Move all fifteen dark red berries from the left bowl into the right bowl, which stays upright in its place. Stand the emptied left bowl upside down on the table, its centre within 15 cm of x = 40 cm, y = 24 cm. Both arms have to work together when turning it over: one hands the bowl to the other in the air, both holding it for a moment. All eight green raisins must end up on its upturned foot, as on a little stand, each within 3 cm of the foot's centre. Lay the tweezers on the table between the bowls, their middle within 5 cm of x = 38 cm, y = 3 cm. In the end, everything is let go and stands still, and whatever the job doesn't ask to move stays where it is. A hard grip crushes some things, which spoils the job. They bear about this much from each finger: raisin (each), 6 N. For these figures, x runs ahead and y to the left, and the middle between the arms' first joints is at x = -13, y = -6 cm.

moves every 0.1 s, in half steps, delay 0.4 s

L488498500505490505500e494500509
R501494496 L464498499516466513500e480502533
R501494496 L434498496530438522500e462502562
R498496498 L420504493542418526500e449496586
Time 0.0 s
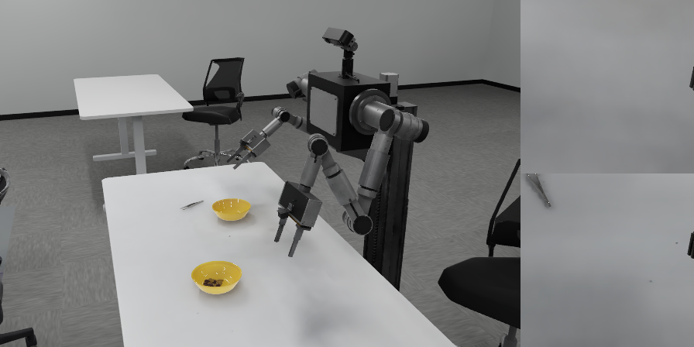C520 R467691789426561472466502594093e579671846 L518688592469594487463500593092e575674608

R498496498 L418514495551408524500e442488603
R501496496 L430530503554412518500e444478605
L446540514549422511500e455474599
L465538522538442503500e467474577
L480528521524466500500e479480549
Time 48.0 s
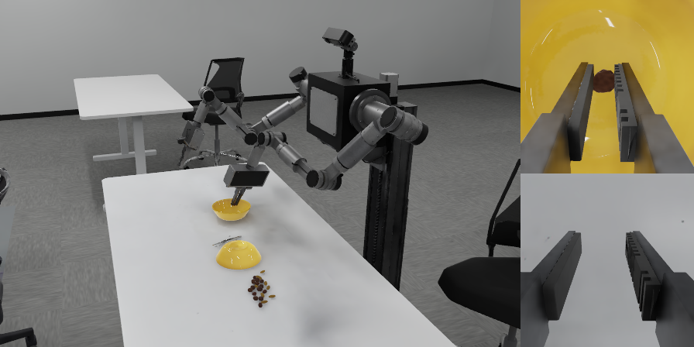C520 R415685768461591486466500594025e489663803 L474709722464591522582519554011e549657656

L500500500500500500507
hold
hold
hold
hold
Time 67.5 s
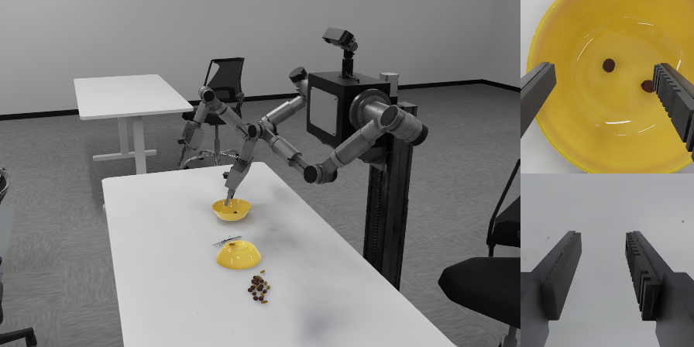C520 R415685768461591486466500594025e489663803 L470701712468593519528490596052e546653657

L498500491e501502496
L488502467500492500500e500504492
L477504437498480498500e499504486
L469508403499470494500e496502477
L464510375500462492500e495504471
L465510351500456492500e496504465
L473512326500448492500e498508459
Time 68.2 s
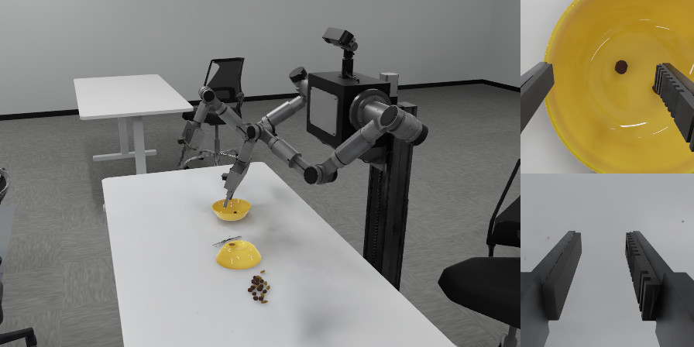C520 R415685768461591486466500594025e489663803 L468702708469593518523489597054e546654656

L485512308500442490500e500508455
L500512303502442490500e498504455
L518510296502438488500e501504453
L537510293503434486500e499500453
L553508302502434488500e501500453
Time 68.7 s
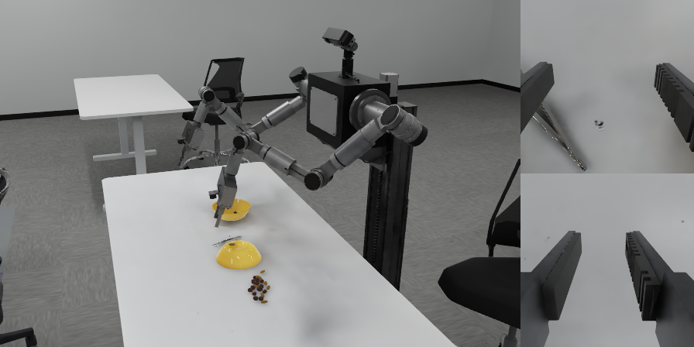C520 R415685768461591486466500594025e489663803 L460706669472596505482489598054e545655648

L568510321504436489500e504500458
L580510334507438487500e502496458
L588508356508442489500e501494462
L587506384508446491500e504496468
L585506402508450489500e502494468
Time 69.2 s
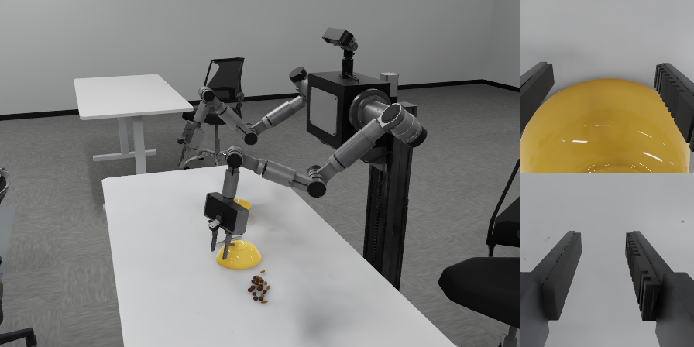C520 R415685768461591486466500594025e489663803 L469709616484598494429492570054e545655636

L575504425508458491500e501492472
L563504445507466493500e502496480
L547504464507476495500e501496486
L526502478502486498500e501498492
L509500494e500500498
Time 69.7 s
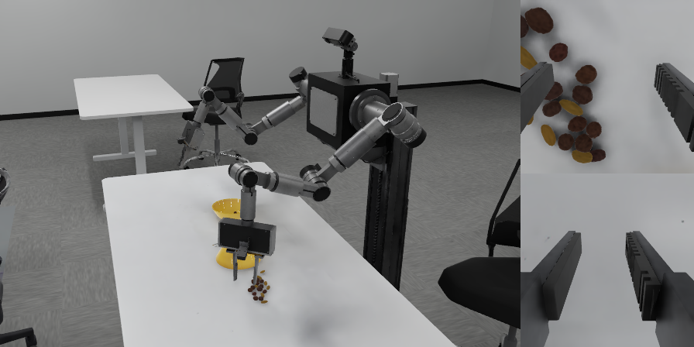C520 R415685768461591486466500594025e489663803 L492711582496600496403497526054e546654627

hold
hold
hold
hold
L500512500500500500487
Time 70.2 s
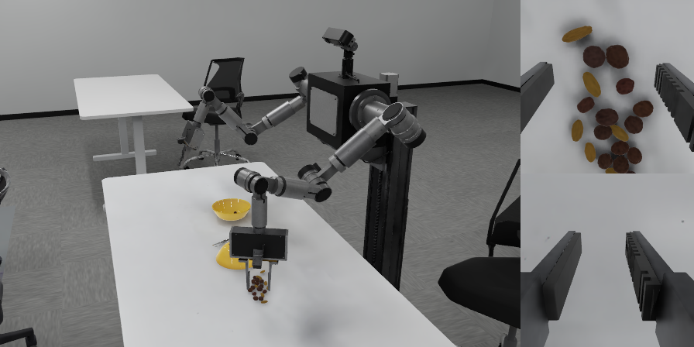C520 R415685768461591486466500594025e489663803 L500711575499600499401499510054e546654624

L500524500500500500487
L500528500500498500493
L500522500
L500516500
L500518500
L500518502
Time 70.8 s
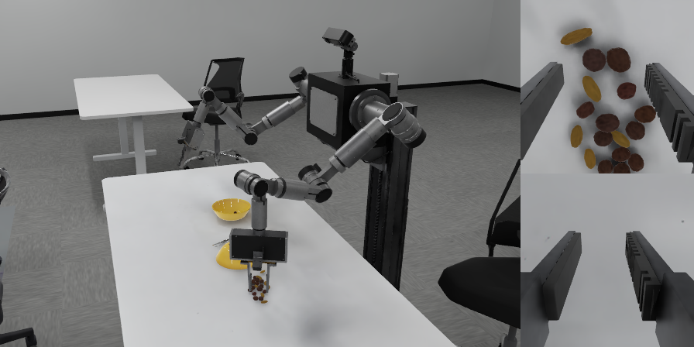C520 R415685768461591486466500594025e489663803 L500714575499600499400499510043e547654624

L500516502
L500512500
L500508500
L500502500502500500480
L500500500502500500480
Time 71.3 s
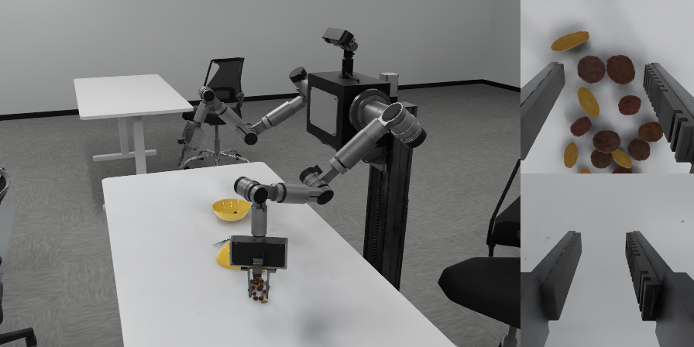C520 R415685768461591486466500594025e489663803 L500719575499600499400499509042e548656624

L498500500500500500489
L500500502500500500494
L500500500500500500494
L500500500500500500495
L500488500500500500505
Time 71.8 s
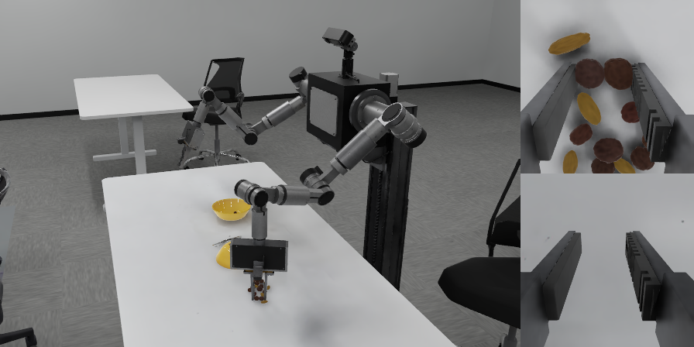C520 R415685768461591486466500594025e489663803 L500720575499600500400500509028e548656624

L500476500
L500460500
L498446500
L498466500
L500490500
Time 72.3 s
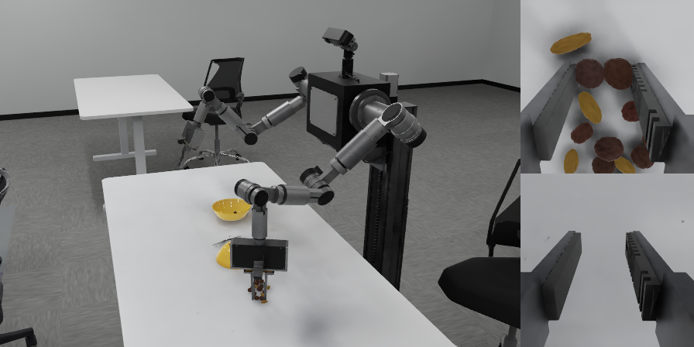C520 R415685768461591486466500594025e489663803 L501719575500600500400500509028e548656624

hold
hold
hold
L496498501500502500500e498498500
L482496509498510502500e498500502
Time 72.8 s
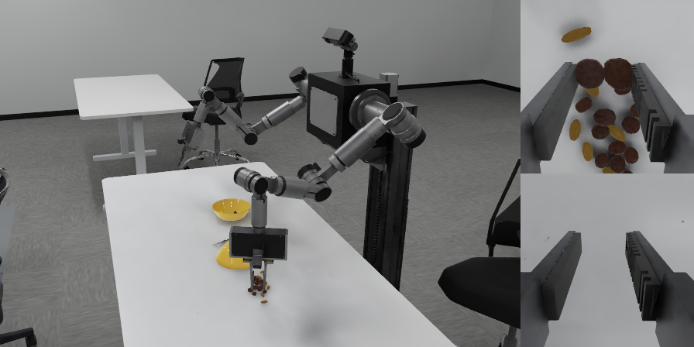C520 R415685768461591486466500594025e489663803 L500711575499600500400499509028e546653624

L463494522495518503500e499502508
L447492535493526507500e497502514
L434490551492532509500e499504518
L422490569490540508500e496502520
L415488586490546510500e496502524
L411488607492550511500e495502526
L411488628492554511500e494500529
L418488647492558513500e496502534
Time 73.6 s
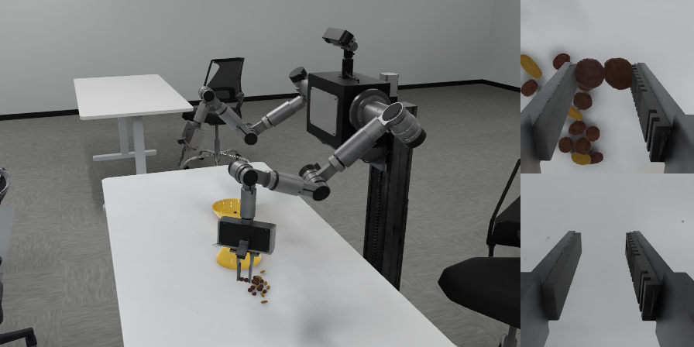C520 R415685768461591486466500594025e489663803 L489709582495600495404496527028e546653626

L431490662493560513500e498502534
L444492681494562511500e497500536
L458494692494562509500e495498538
L476496693496562509500e497496538
L495496692496560509500e499498538
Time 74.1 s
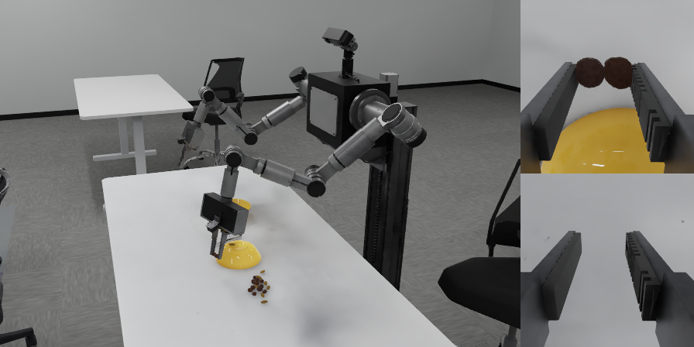C520 R415685768461591486466500594025e489663803 L464705617479598492433491573028e544654634

L514500686497556507500e501498539
L526502678499554508500e501496537
L537506662499550506500e502496533
L545506649497546504500e500494533
L548504627497540504500e501494529
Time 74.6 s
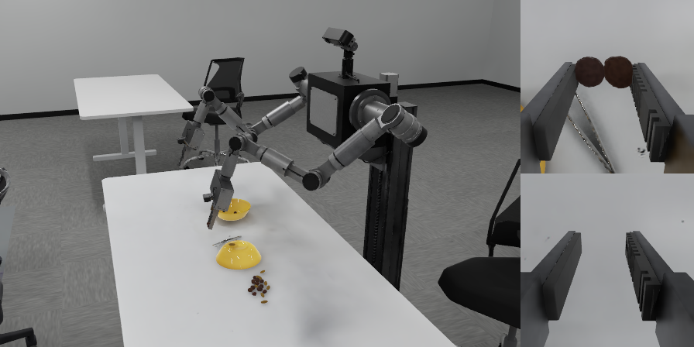C520 R415685768461591486466500594025e489663803 L457704667468595503484492598028e543653644

L547504606499534504500e503498525
L541506583500526502500e503498519
L532506557500518502500e501496514
L520502534500512500500e500498508
L508500512e501498506
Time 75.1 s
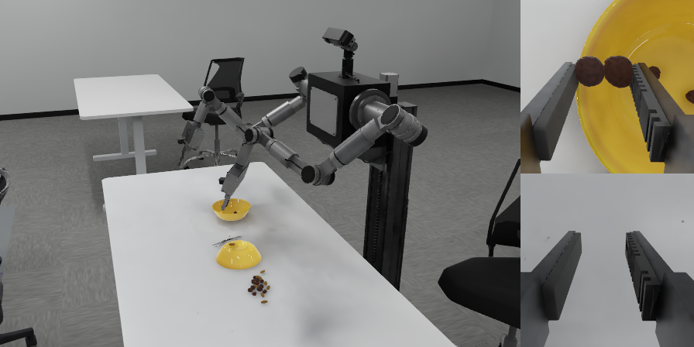C520 R415685768461591486466500594025e489663803 L467705707468593515528495596028e544652652

hold
hold
hold
hold
L493510503
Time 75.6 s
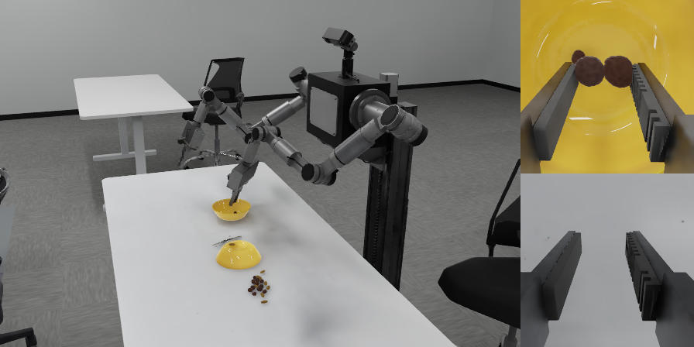C520 R415685768461591486466500594025e489663803 L473706718469593519540495592028e544651655

L485520505
L483522505
L489514504e514508525
L489514504e515510529
L487522506
L485522505
L487516504
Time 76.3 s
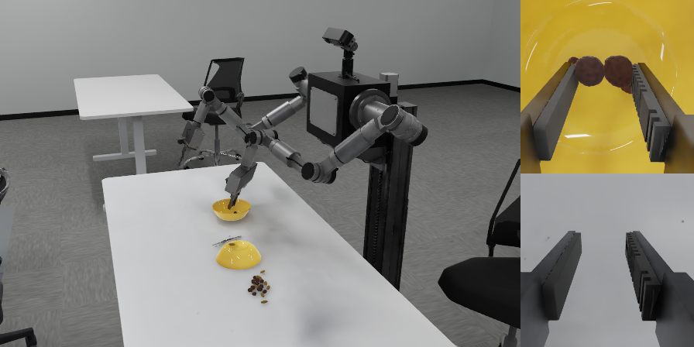C520 R415685768461591486466500594025e489663803 L470709719469593519540494592028e544651657

L493504503500500502514
L500500500500500500507
hold
hold
hold
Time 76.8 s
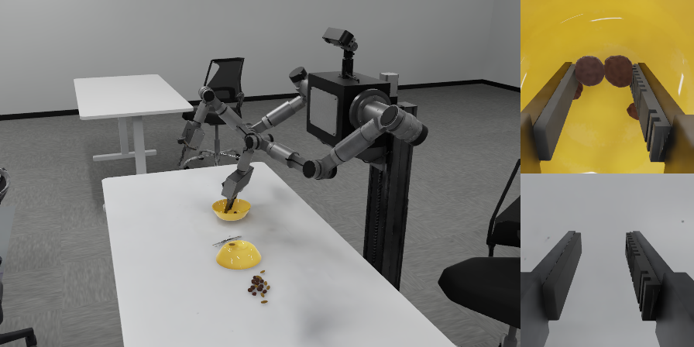C520 R415685768461591486466500594025e489663803 L468714720470593519540494592031e545650662

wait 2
L501488496
L503478494
L507448487500500502525e502506498
L512424480500500500525e499502496
L507452487500500500516
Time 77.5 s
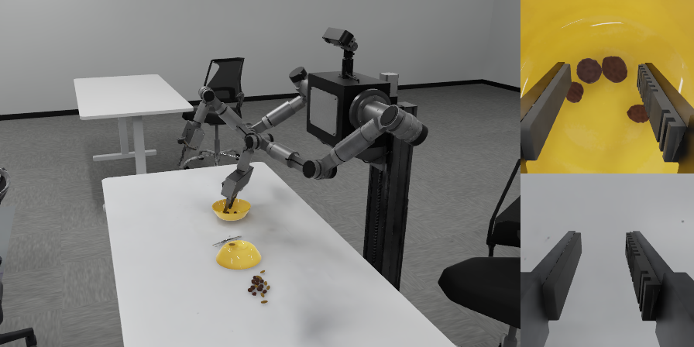C520 R415685768461591486466500594025e489663803 L468714720469593519540494592036e545650661

L501488494
hold
hold
hold
L495500493500498500500e500500500
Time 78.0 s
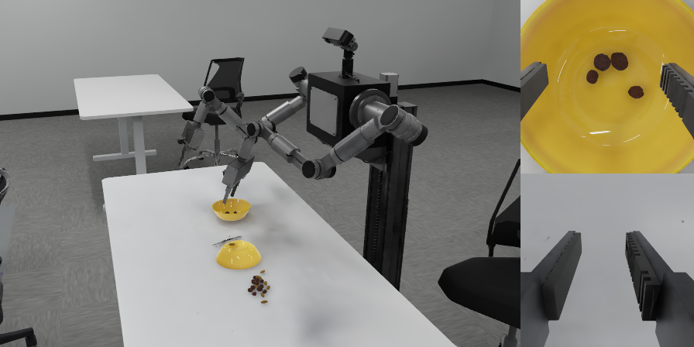C520 R415685768461591486466500594025e489663803 L469701717469593519540495592060e545650660

L487502471498494500500e499502494
L476504441496490497500e497504485
L468506409496484497500e496506477
L463506381496478497500e497508471
L465508359495476495500e496506467
L470510336493472493500e495504462
L479510317494468491500e496506458
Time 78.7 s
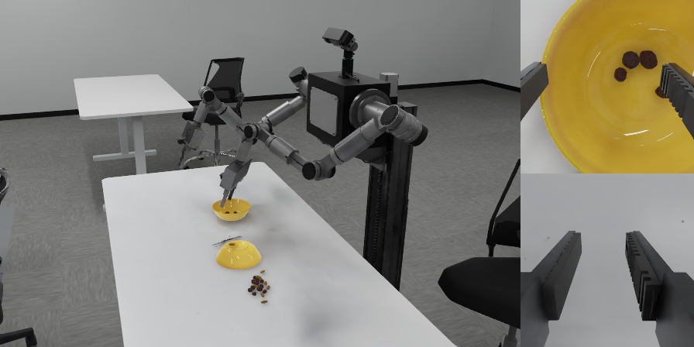C520 R415685768461591486466500594025e489663803 L466703709469594516535495594060e545651658

L494510306496466491500e498506457
L511510301496464489500e500506455
L529512304496462487500e498502457
L544510307499462486500e500500455
L560510318499462486500e500500457
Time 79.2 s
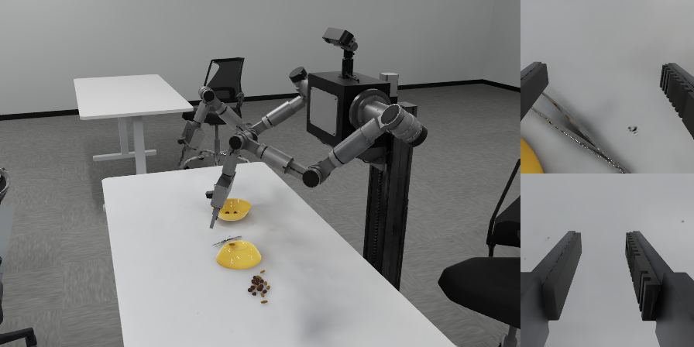C520 R415685768461591486466500594025e489663803 L459705666473596504510498600060e544653649

L572510332501464486500e501500460
L581510352505466487500e503498462
L582508379507468487500e502498466
L580508399506472489500e502496470
L572506420506476491500e502498476
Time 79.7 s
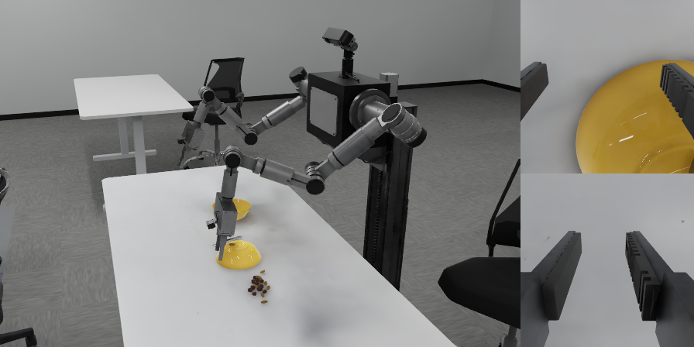C520 R415685768461591486466500594025e489663803 L470709616486599495475501597060e544653638

L562506442506480491500e502498480
L546504460503486494500e501498486
L524502478503492496500e501498494
L510500492e499498496
L503498496
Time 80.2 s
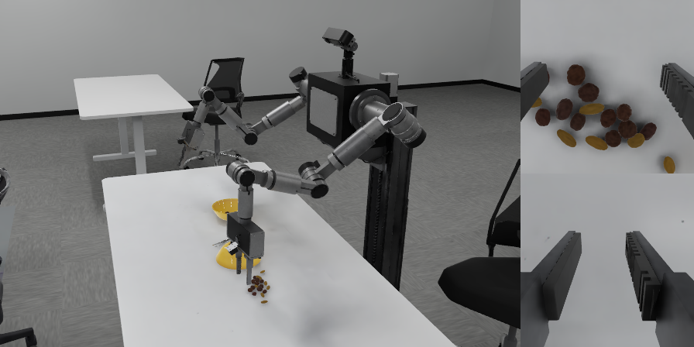C520 R415685768461591486466500594025e489663803 L490711588498600498451500587060e545653630

hold
hold
hold
L500512500500500500487
L498524498500500500487
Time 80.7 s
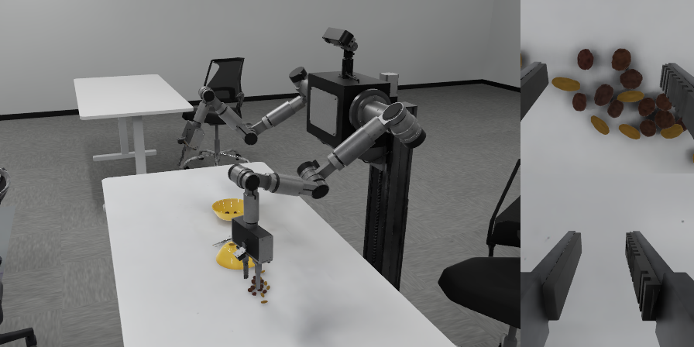C520 R415685768461591486466500594025e489663803 L495712583500600500447500585060e545653628

L498528498500500500493
L500520500
L500518500
L500518500
L502518500
L500516500
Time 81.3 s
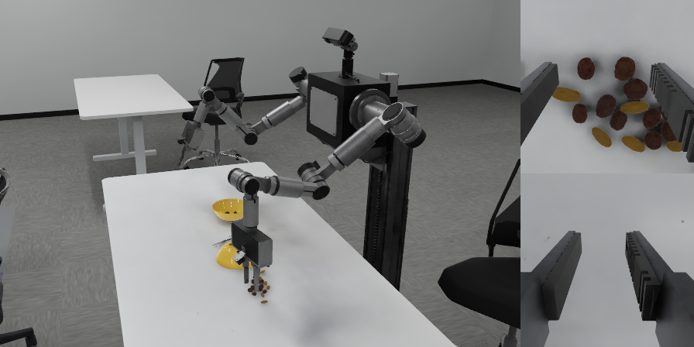C520 R415685768461591486466500594025e489663803 L495715583500600500447500585049e545653627

L500512502
L500508500
L500504500500500500469
L500500500500500502469
L500500500500500502479
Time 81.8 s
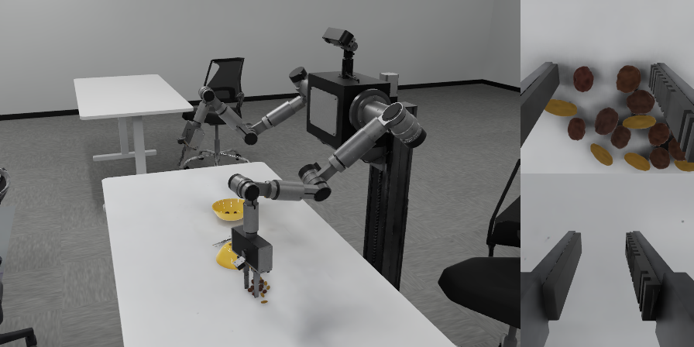C520 R415685768461591486466500594025e489663803 L495719583500600500447500585048e546655627

L500500502500500500492
L500500502500500500495
hold
hold
L500488500500500500506
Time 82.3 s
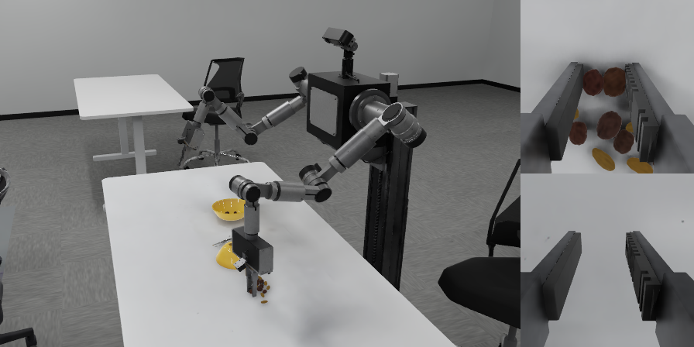C520 R415685768461591486466500594025e489663803 L495720582499600499447500585022e547655628

L500476500
L500460500
L500446500
L500466500
L498490500
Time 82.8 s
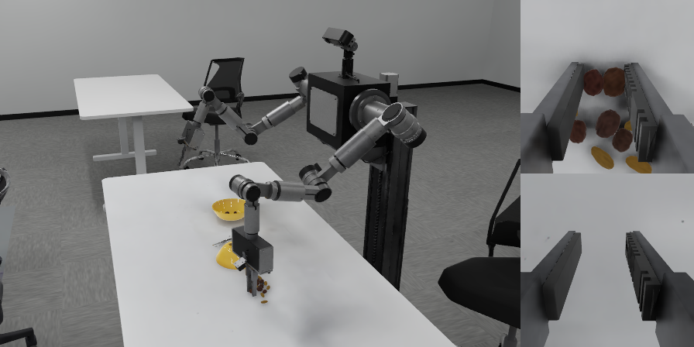C520 R415685768461591486466500594025e489663803 L495719583499600500447500585021e547655628

hold
hold
hold
L498500502e500500500
L484498509498506502500e500500502
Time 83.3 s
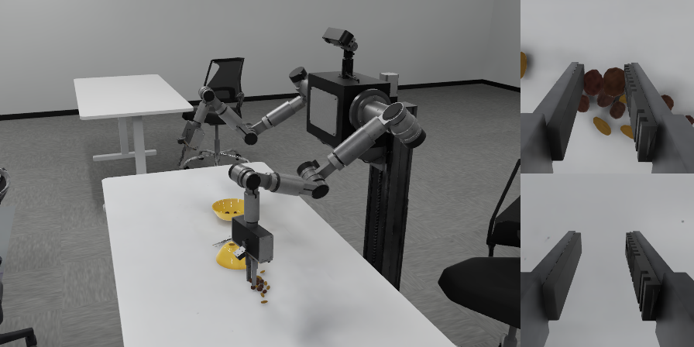C520 R415685768461591486466500594025e489663803 L495711583499600500447500585021e545652628

L468494520495514505500e499500506
L451490536495522507500e498500512
L438488549492528509500e497500514
L429486564492532511500e499502516
L423486585492538511500e498502520
L420486603492544513500e498502524
L422486622492548513500e497502526
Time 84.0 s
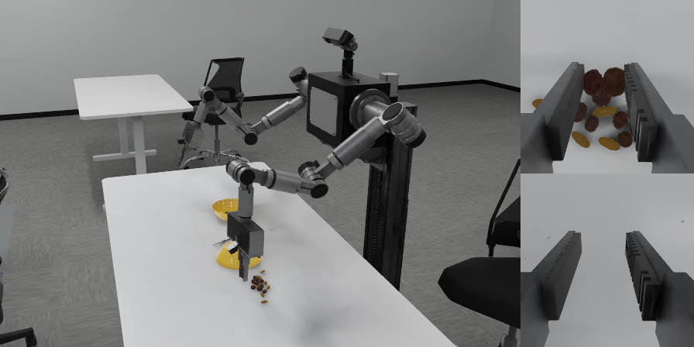C520 R415685768461591486466500594025e489663803 L489710587496600497455501589021e544652629

L427486639493550513500e497500528
L436488657495552513500e496500530
L453492666496552511500e498500530
L466494681496554511500e498498534
L482496686498552510500e500498535
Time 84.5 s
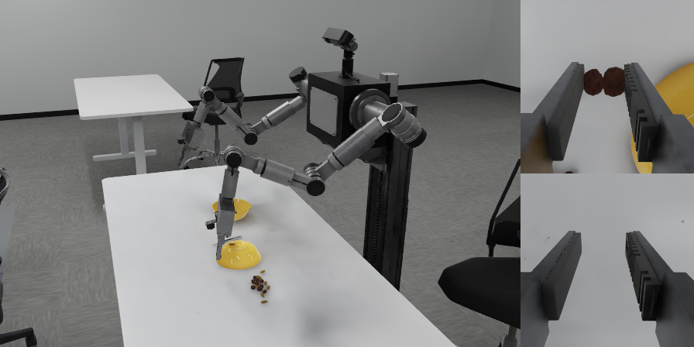C520 R415685768461591486466500594025e489663803 L466705614481598492495507600021e544653635

L500498687499552508500e500496535
L515500680499550508500e500498535
L529504670499548506500e502498533
L540506658499544506500e502498531
L547506641501540504500e503498529
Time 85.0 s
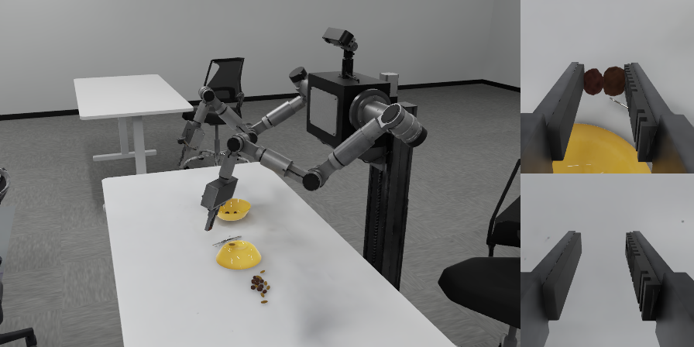C520 R415685768461591486466500594025e489663803 L456703661469595501541512590021e543653644

L549508619500534502500e503498525
L544508600500528502500e502496523
L540506581500524502500e503498519
L532504557500518502500e502498513
L518502532500510500500e501500506
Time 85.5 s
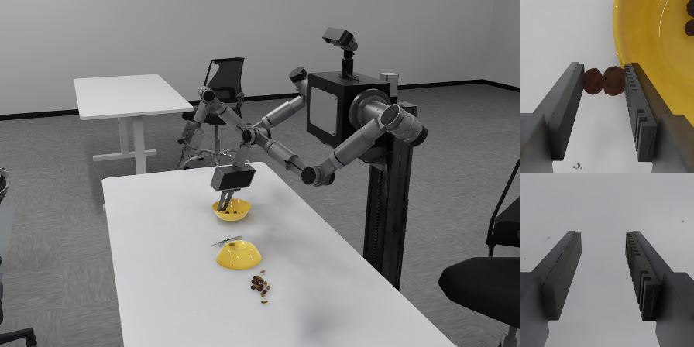C520 R415685768461591486466500594025e489663803 L465704702467594513573516566021e544652651

L506502511e502500502
hold
hold
hold
hold
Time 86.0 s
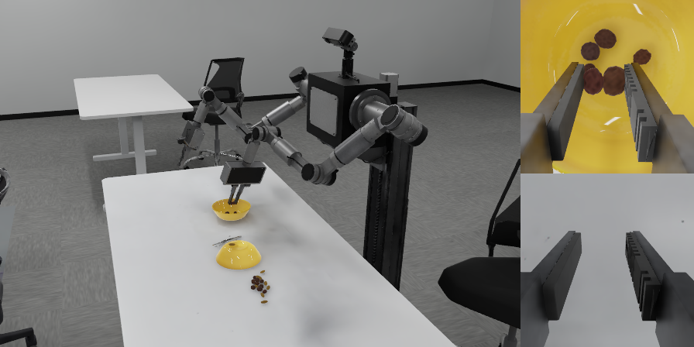C520 R415685768461591486466500594025e489663803 L473706718469593518583517553021e544651655

L500510508
L499518516
L499520518
L498514510e519514530
L498514510e522514533
L499520518
L498520520
